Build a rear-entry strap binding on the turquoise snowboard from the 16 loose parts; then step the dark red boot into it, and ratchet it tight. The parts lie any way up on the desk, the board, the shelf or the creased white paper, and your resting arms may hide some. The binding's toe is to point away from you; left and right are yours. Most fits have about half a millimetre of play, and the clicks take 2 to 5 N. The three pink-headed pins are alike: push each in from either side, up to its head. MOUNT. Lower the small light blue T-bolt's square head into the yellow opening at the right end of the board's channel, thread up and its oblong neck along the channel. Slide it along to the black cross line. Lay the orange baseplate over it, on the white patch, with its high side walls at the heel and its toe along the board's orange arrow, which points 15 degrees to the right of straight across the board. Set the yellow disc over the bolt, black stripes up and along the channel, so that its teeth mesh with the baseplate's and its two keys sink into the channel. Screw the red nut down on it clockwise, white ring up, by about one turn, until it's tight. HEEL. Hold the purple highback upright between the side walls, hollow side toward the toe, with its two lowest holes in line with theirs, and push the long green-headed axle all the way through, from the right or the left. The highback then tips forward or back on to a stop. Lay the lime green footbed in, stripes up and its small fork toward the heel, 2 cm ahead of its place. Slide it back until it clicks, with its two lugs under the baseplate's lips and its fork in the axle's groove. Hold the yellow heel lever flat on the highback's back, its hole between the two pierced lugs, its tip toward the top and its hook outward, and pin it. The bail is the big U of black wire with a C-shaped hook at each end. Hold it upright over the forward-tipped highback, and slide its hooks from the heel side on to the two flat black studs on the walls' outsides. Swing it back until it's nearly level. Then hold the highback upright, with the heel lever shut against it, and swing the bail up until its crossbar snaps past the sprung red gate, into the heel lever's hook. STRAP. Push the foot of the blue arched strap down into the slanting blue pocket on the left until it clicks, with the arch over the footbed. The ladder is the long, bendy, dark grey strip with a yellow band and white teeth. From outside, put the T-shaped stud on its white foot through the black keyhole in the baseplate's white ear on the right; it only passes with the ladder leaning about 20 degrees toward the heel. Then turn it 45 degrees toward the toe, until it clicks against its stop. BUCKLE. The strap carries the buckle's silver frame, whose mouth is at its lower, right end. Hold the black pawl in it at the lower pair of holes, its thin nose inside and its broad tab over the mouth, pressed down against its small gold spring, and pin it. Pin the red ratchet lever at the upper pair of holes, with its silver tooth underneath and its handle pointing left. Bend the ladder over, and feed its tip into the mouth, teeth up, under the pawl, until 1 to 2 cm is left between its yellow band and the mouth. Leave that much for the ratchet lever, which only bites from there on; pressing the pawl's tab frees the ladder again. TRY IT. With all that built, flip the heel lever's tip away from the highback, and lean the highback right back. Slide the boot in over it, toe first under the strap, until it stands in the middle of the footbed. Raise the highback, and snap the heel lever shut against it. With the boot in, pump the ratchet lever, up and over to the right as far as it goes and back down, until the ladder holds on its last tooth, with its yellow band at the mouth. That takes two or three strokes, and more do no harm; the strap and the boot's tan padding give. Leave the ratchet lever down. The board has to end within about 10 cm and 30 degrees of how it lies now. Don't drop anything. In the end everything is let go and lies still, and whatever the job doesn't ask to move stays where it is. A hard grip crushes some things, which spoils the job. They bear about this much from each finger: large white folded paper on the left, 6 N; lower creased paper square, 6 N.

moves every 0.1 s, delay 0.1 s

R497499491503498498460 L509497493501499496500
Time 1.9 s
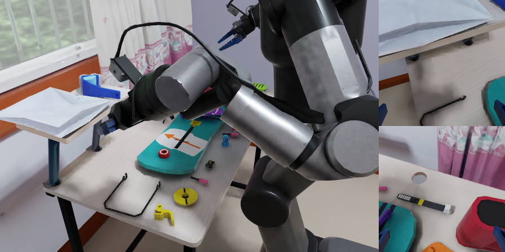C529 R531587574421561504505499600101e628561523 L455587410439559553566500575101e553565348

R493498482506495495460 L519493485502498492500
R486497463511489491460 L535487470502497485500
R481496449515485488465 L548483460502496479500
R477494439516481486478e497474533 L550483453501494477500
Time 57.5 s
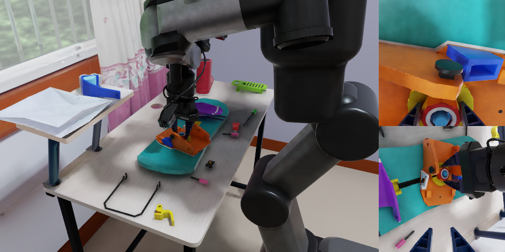C529 R502592522484576437454437437017e577522560 L491640480500600499410500544036e483536422

hold
hold
L501500502501500500514
L501500502501500500507
hold
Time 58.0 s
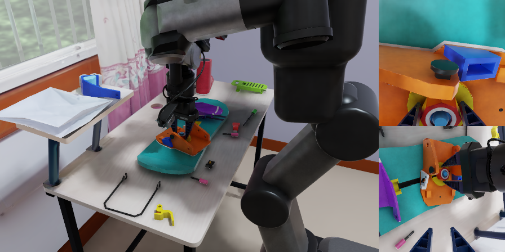C529 R502592522484576437454437437017e577522560 L491640480499600500412500548041e483536422

hold
hold
hold
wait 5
R501508501505498497540 L500494499
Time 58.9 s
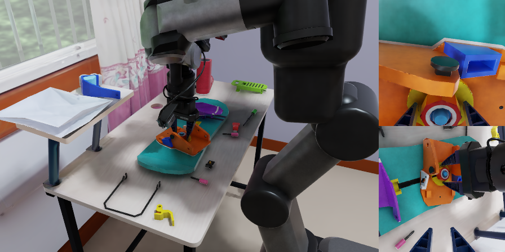C529 R502592522484576437454437437017e576522560 L492640480499600500412499548043e483536422

R502517502510496495540 L500489500
R503531503518493490540 L498477501
R505543504525490486540 L499469501
R503546503527488485536 L498459494503498499500
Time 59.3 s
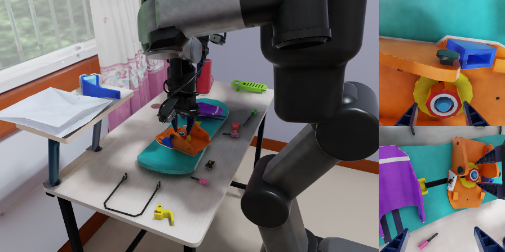C529 R503603524498588453452458423071e569523557 L492634480500600500412500548043e481532420

R503546504528488485519 L499453487506496498500
R502534502520491488506 L496445475509492496500
R501522500513494492500 L498439468512490495500e486473428
R500511503507498496500e483494489 L496437464513489494500e495474419
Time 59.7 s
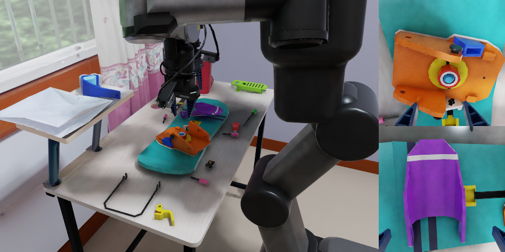C529 R505619526521597486459495409099e551527549 L492613472504599510408500540043e475520403

R501503500e491489496 L499438463513489493500
R499499505 L497439464512489493500
R500499502 L497441465511490493500
L497456474508492495500
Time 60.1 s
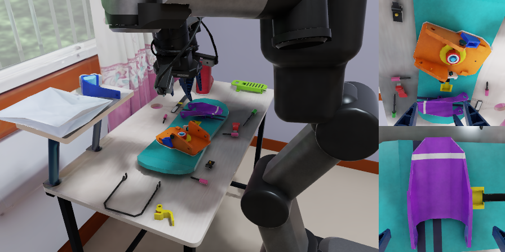C529 R505621526523597490461500408099e547525546 L491591458511596526404504527043e476509374

L497471482506494497500e520489466
Re497491500 L499486492503497499500e510498483
Re497491499 L499496498
R500499503
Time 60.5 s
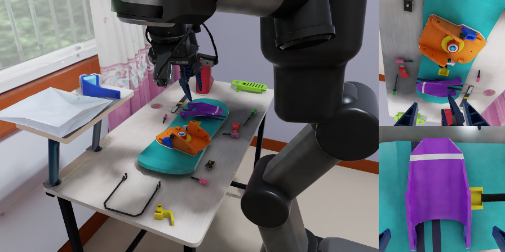C529 R505621526523597489460499408099e547524546 L490578450514592536402507519043e484503359

hold
hold
hold
hold
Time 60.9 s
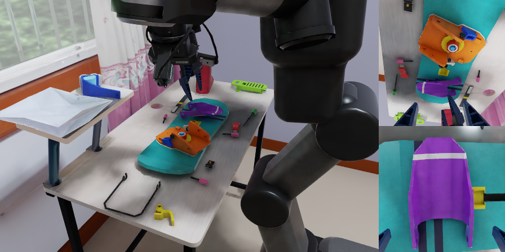C529 R505621526523597490460500408099e547523546 L491577450513592536402507519043e484503359

hold
hold
hold
R501508499
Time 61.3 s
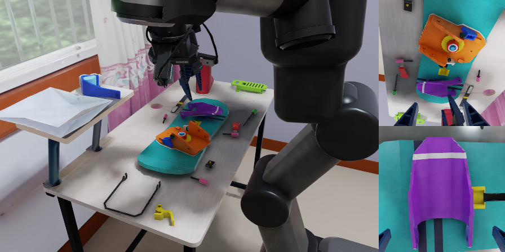C529 R505621526523597490460500408099e546523546 L491577450513592536402507519043e484503359

R503517499
R508530498
R510537497
R510534497501499499500
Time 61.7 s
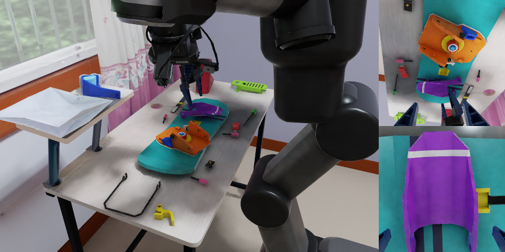C529 R506629526522597490460500408099e546527545 L491577450513592536402507519043e484503359

R508528497
R506519497
R505513499
R502506500500500500460
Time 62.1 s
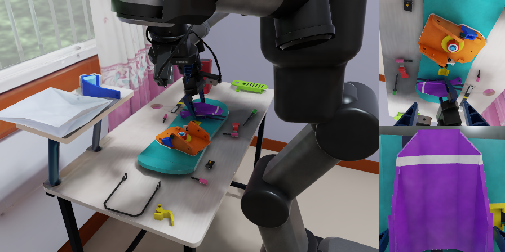C529 R508638525523597491461501408099e546532543 L491577450513592536402507519043e484503359

R502503499500500500460
R501501499500500500460
R501501500500500499460
R501501500500501499460
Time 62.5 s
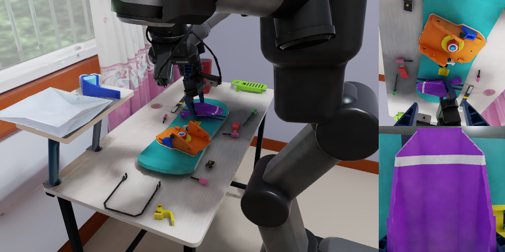C529 R509639525523597491461500408085e546533543 L491577450513592536402507519043e484503359

hold
hold
hold
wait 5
R501496500 L498498505499493497477
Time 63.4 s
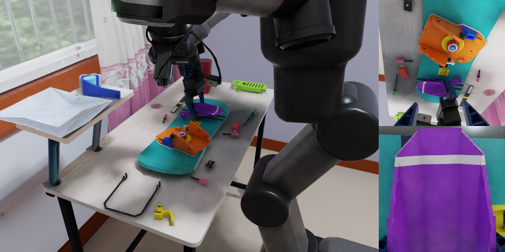C529 R509639525523597491461501408085e546533543 L491577450513592536402507519043e483503359

R501492500 L497496510498486494477
R497481494497506502490 L495493519496473489487
R492472488494512504490 L494491526495463484500
R486466480488521505490 L493489530494460483500
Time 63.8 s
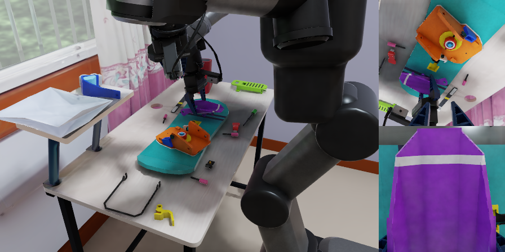C529 R509635523522597487455498411085e548530546 L489575456514592536403520487019e481503365

R482465472483529506490 L492489531493457482500
R481465470481533505490 L493489531494459483500e488506533
R483465468479534502490 L493490529494461484500e490507532
R483465468476533500490 L495491523496471488500
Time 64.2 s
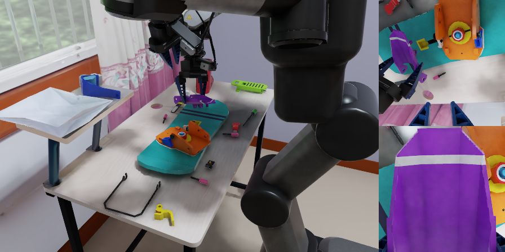C529 R501620511503590457422475442085e558527552 L487571469516592535439537430019e476504377

R483466468474531498490e529512510 L496493516497482492500
R483467469473530495490e525517506 L497497507498491496500
R483466467471529494490
R484467470471525493490
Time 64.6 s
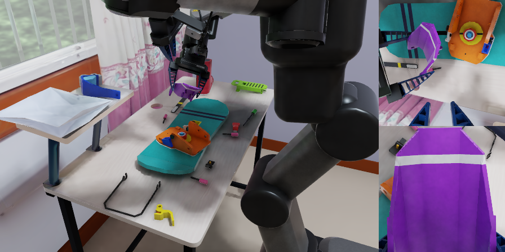C529 R493605497479568430406467496085e568530556 L485568474516592536461539417019e475504384

R486469471471522492490
R489477478478515493490
R494485484485509495490
R495492493493505498490
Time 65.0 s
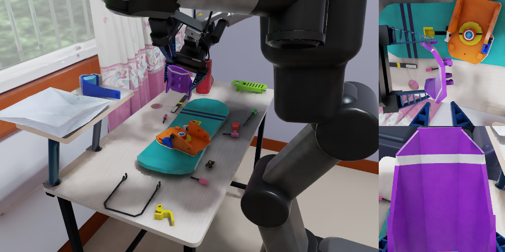C529 R488595487464545418407480530085e573536555 L485569474516592536461539417019e475504384

R499497497
R499498499
R499498500
R499498500
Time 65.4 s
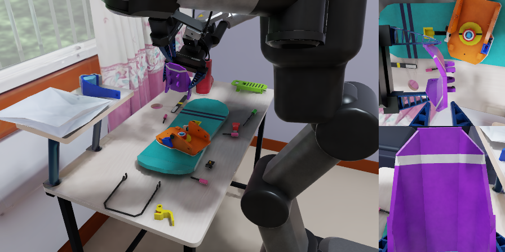C529 R487593485461540417408483535085e574538555 L485569474517592536461539417019e475504384

R499498500
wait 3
L502509502
L504519503
L506525505501501500500
L506526506
L506520504
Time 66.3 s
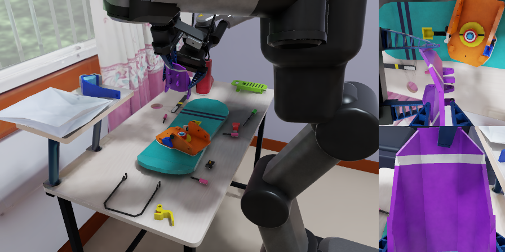C529 R487593485461540417408483535085e574537555 L486576476516592537461540417019e474507385

L505512503
L502505502500501500481
L501502501500500500481
L500501501500500500494
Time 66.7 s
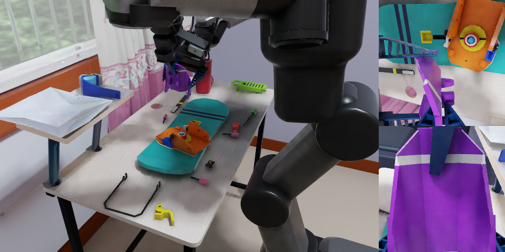C529 R487593485461540417408483535085e574537555 L487580477517592536461540417006e474510386

hold
hold
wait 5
R500500500500500500514
R500500500500500500514
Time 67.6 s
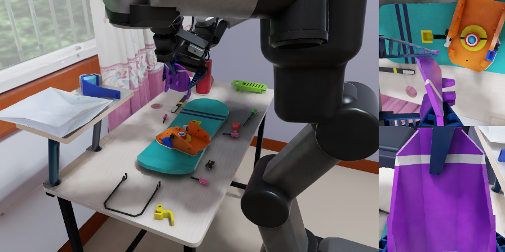C529 R487593485461540417408483535086e574537555 L487580477517592537461540417005e474510386

R500500500500500500511
hold
hold
hold
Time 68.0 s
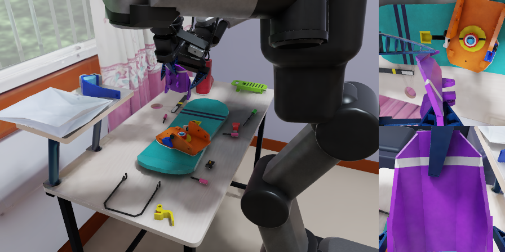C529 R487593485461540417408483535097e574537555 L487581477517592536461540417005e474510387

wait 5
R502499504
R504497508
R507493517 L505503498497492497497
R511490524 L510507496495485495497
R519497530501501499460 L520515491490474492497
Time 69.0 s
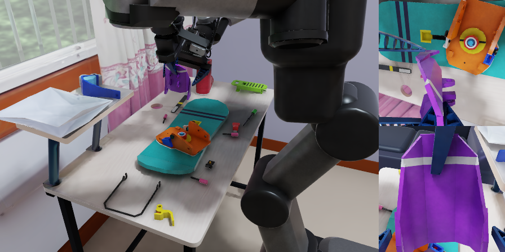C529 R489590490462540417408483535097e577535556 L488581477516592536470539413005e474510388

R527504532502502497460 L526520489486463489497
R539516534504502495460 L530522487485459489497
R546523535505503495465 L530523487485457490497e499511522
R550528535505504493478e537491502 L530523486485456491497e500514524
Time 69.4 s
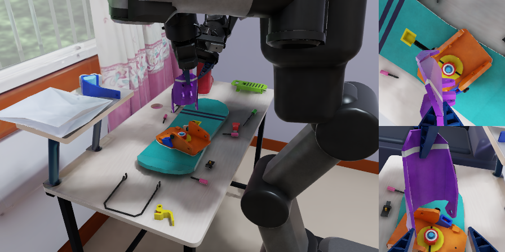C529 R502593503461545419408485536044e587530559 L498589473513596526528522406005e473510394

R551528535505504493492e534492500 L532523487485455492497
R552528536505504493500 L524518489488467495497
R553529536505504493500 L517513492492478497497
R552530537505504493500 L507506496496490499497
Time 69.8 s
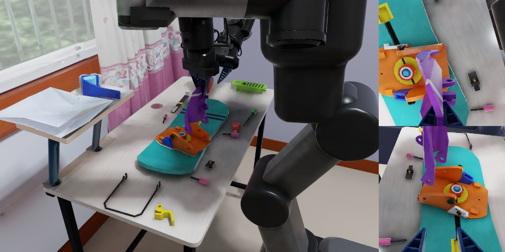C529 R523604516462554425408490539029e600525559 L508596469511598515575502434005e474514402

R552529536505504493500 L502502497
R552529536505505493500 L500501498
R553529536505505493500 L500501498e500490501
R554529536505505493500 L500501498e500488502
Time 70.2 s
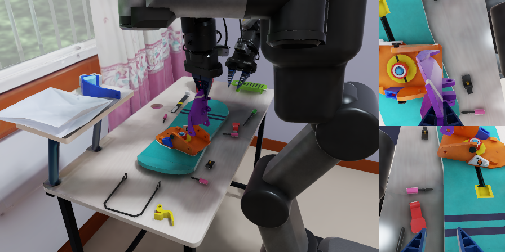C529 R543616531463562431410494543029e607522558 L510597468511598514578500438005e474515404

R554529536506505493500e516507494 L498500498
R551527534505505494500e515511493
R547525532504505495500
R535519524504504496500
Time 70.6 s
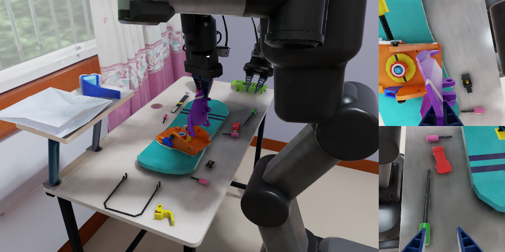C529 R564627545465570438412498548029e613524556 L510598468511599513578500438005e474513404

R524513515503502497500
R512507506
R505503502
hold
